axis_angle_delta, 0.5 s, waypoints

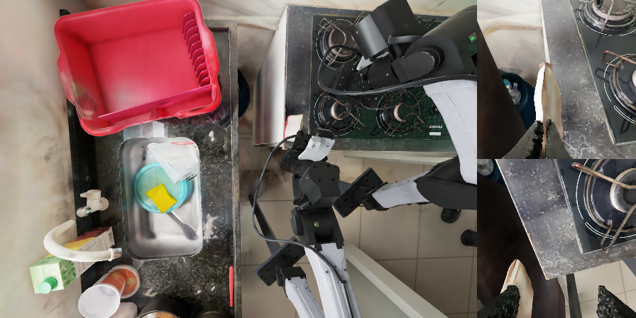R 378 -254 198, -1 -3 -100, -88 -48 2, 54. L 361 -116 176, 52 -64 -56, -78 -63 -1, 6. Camera 473 58 667, -9 0 -100, -67 -74 6

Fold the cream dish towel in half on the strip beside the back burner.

right position: 0.3 0.3 0.0; rotation: 0.68 -0.05 -0.73 1.4; gripper: 5.4
left position: -1.3 -4.2 -2.7; rotation: 0.04 0.14 -0.99 7.9; gripper: 0.0
